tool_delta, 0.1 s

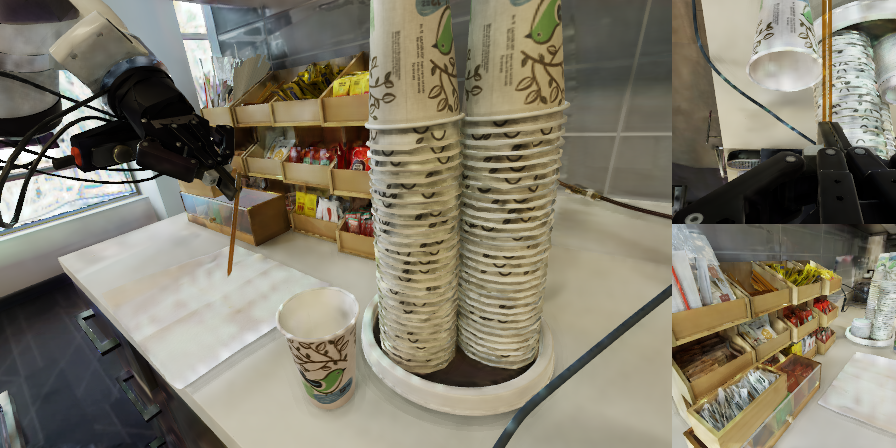R -135 94 367, 61 69 -39, 53 0 85, 1. Camera 329, -5 39 92, 99 12 0

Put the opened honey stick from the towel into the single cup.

R458500511497497498499
